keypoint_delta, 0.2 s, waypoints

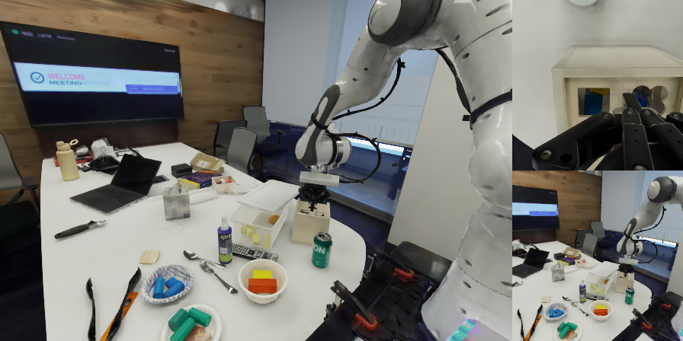R 241 450 818, 0 100 0, -96 0 27, 0. Camera 609, 1 34 94, 100 -3 0

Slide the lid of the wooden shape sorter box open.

R502512496504500499496500501
